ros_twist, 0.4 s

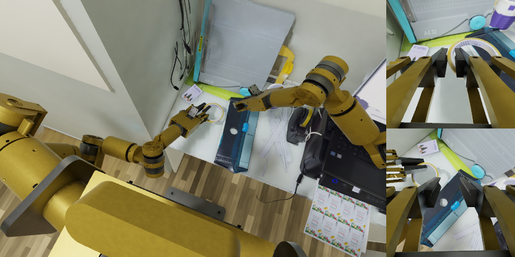R 475 -48 200, 32 35 -88, 77 -64 2, 35. L 458 86 88, 79 -20 -58, -25 -97 0, 13. Camera 18 -27 989, 34 13 -93, 36 -93 0

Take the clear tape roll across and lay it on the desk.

right_twist: {linear: {x: 0.000, y: 0.000, z: 0.000}, angular: {x: 0.00, y: 0.00, z: 0.00}}
right_gripper: {position: 0.036}
left_twist: {linear: {x: -0.219, y: 0.172, z: -0.121}, angular: {x: 0.09, y: 0.01, z: 0.20}}
left_gripper: {position: 0.000}
